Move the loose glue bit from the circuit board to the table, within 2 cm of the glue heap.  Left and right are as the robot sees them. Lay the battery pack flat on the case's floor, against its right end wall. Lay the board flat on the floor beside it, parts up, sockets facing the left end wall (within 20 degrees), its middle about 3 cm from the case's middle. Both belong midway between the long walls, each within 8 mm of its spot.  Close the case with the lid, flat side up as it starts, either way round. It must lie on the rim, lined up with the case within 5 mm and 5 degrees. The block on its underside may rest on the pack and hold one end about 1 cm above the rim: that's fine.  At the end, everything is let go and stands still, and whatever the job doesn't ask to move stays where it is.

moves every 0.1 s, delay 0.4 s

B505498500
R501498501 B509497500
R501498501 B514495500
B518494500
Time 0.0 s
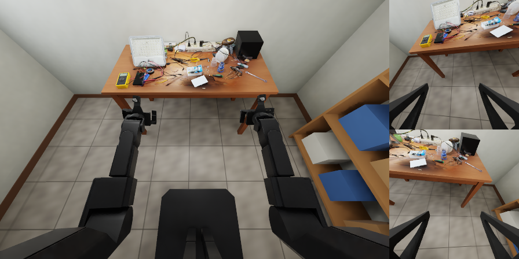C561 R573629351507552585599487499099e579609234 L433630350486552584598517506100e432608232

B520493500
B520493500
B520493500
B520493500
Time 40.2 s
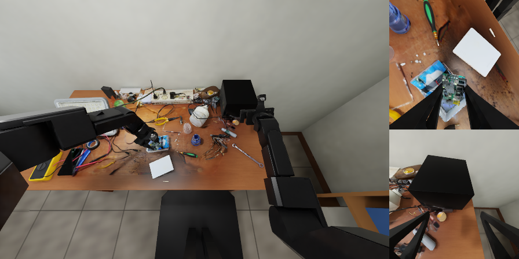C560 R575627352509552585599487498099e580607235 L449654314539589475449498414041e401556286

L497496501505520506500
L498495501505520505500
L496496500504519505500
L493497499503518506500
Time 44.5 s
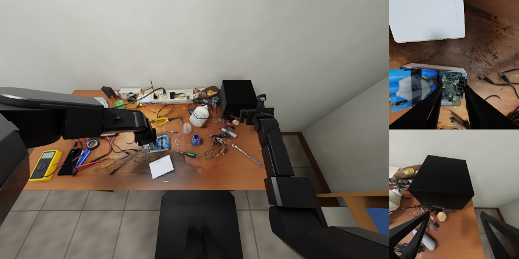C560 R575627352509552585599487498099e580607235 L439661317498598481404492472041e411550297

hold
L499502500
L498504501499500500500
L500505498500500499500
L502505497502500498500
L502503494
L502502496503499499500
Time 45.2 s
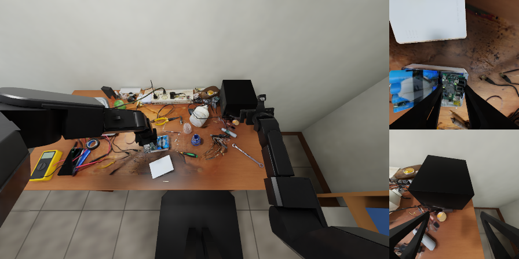C560 R575627352509552585599487498099e580607235 L440661317498598481404493472041e412551297

L501501498505499500500
L501502495505500500500
L501502496506500500500
L500502498507499500500
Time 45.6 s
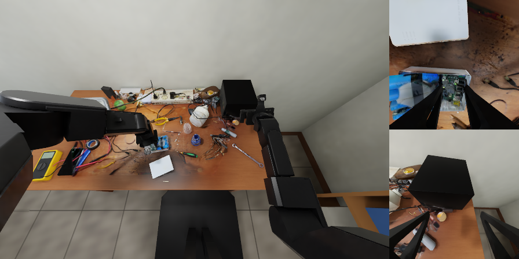C560 R575627352509552585599487498099e580607235 L441663317499599483404494473041e412552297

L498502499508499501500
L498501499505500501500
L499499497
L499499497
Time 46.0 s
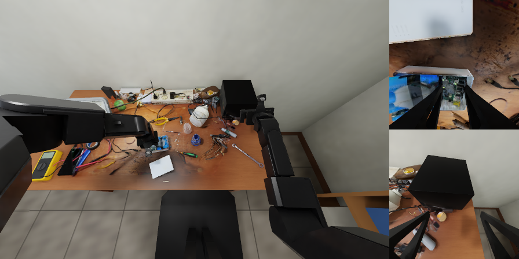C560 R575627352509552585599487498099e580607235 L441665317497600492404495473041e411553295

L499499497
L499499498
L499499497
L499499498
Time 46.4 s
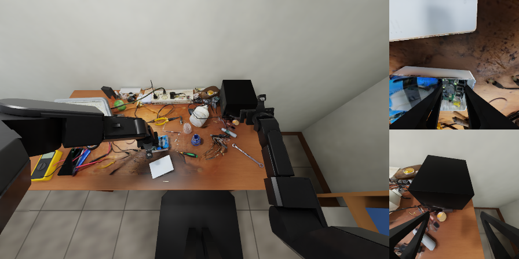C560 R575627352509552585599487498099e580607235 L440666318495600498404495472041e410554294

hold
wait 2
L502499501500499500514
L505499501500499500505
L505499501
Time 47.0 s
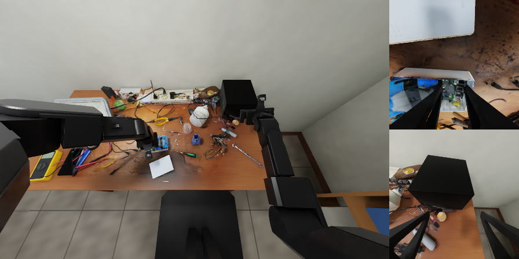C560 R575627352509552585599487498099e580607235 L440665317496600498404495472041e409554293

L505500501
L505500500
L505500500
L505500500
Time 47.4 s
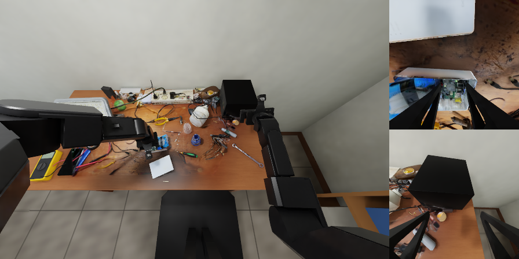C560 R575627352509552585599487498099e580607235 L440665317495600498404495472047e409554293

L506500501
L504500500
L502500501
L502500501
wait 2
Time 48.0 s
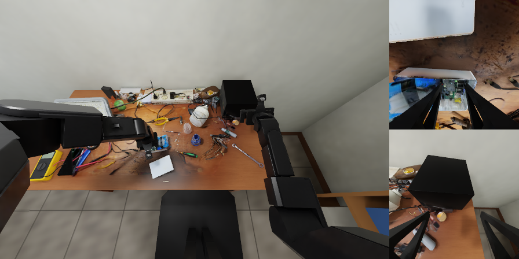C560 R575627352509552585599487498099e580607235 L440665317495600498404495471046e409554293

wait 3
L501496502
L501492503501500499500
L501488504
L501487502
L502479505501501499500
L502473508502501499500
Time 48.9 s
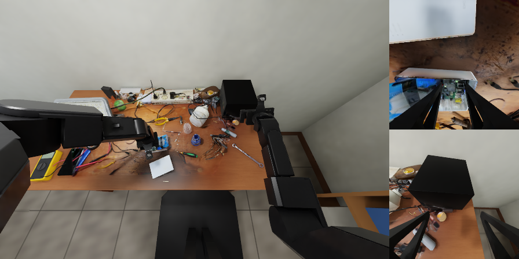C560 R575627352509552585599487498099e580607235 L440665317495600498404495471046e409554294

L496470506503502496500
L490472500502503493500
L487480499503504490511
L492488503504505487511
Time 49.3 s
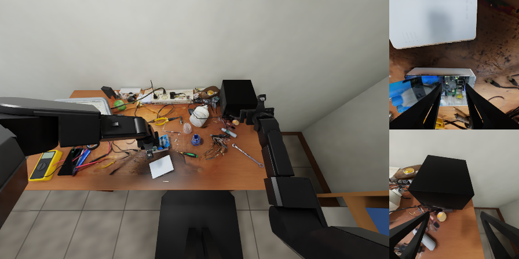C560 R575627352509552585599487498099e580607235 L443661317496600498404496472046e407552293

L499492506504506485519
L500493510505506485513
L500499510504505489519
L496506509503503494513
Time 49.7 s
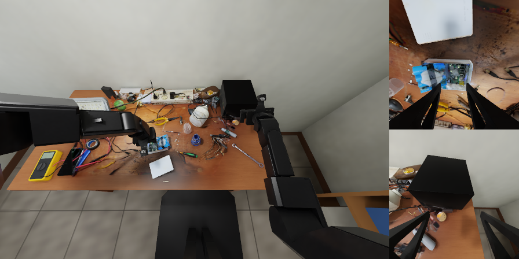C560 R575627352509552585599487498099e580607235 L443653318511599501403511477052e400546291

L498509505502502495507
L496507504
L497505503501501499500
L501504503
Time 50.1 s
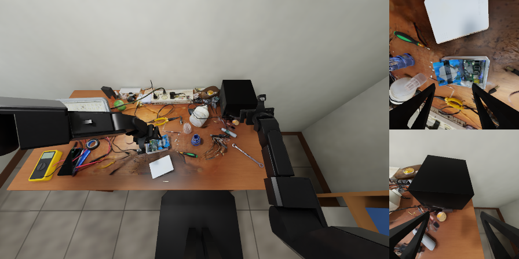C560 R575627352509552585599487498099e580607235 L449650321533594504407533488075e396544287

L501506503501501500500
L501506502501501499500
L500506503
L497505503501501500500
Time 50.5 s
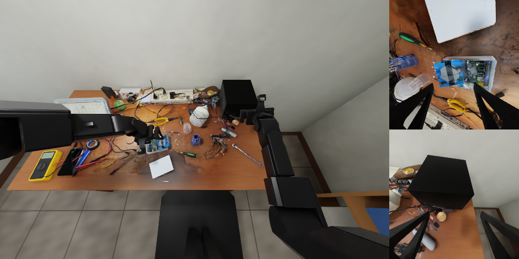C560 R575627352509552585599487498099e580607235 L450652321539592505408539490079e397546287

L497504502
L494503502
L493502502
L494502502
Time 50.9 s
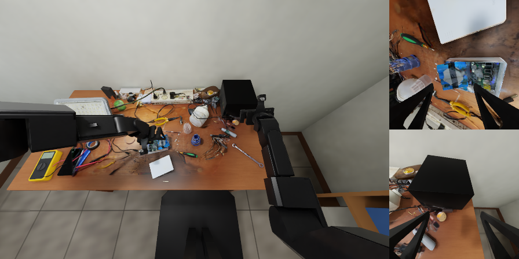C560 R575627352509552585599487498099e580607235 L453653322541591504409542492079e398548287

L494502502
L494502502
L495501501
L497501500
L498500499
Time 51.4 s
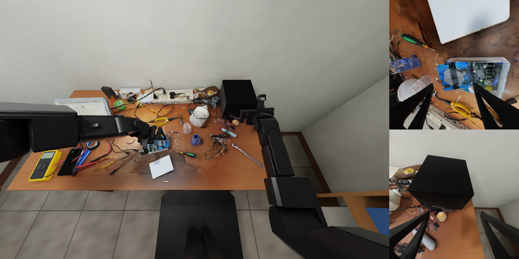C560 R575627352509552585599487498099e580607235 L453654322542591504410542493079e398549288

L498500500
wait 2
L501505500499496500500
L503509500498492498500
L504508499498494498500
L506507500498495498500
L507505503498493497500
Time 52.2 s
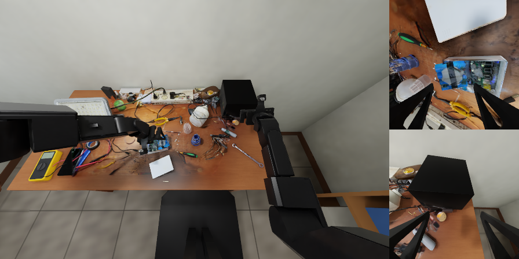C560 R575627352509552585599487498099e580607235 L452654322541591505409541493079e398549287

L507506503498493497500
L505506501499495498500
L506505502499496499500
L507505502
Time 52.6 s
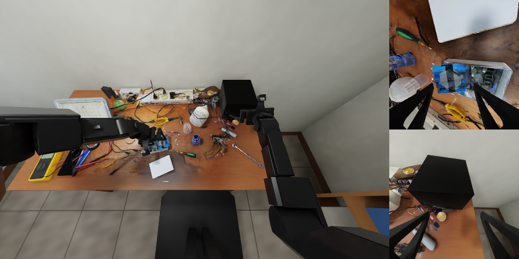C560 R575627352509552585599487498099e580607235 L453657322543590506411543484079e399551287

L508505502500499499500
L505503501
L503501500
L502499501500500499492
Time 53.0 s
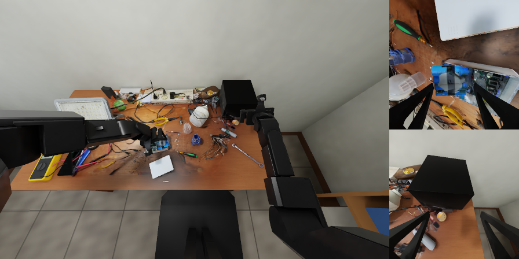C560 R575627352509552585599487498099e580607235 L454659322544590507413544477079e400554286

L503499501500500499492
L502500501500499500485
L502500501500499500486
L503499501500500499491
